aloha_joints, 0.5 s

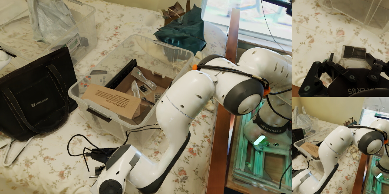R joints 35 58 12 -80 -52 118 -40, 572 382 48, 32 -49 -81, -88 -46 -7, 88. Camera 282 707 994, 25 -60 -76, -93 -38 -1
[0.616, 1.014, 0.214, -1.402, -0.902, 2.056, -0.705, 1.00]

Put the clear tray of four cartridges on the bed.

[0.538, 0.685, 0.302, -1.636, -0.777, 1.976, -0.762, 0.66]
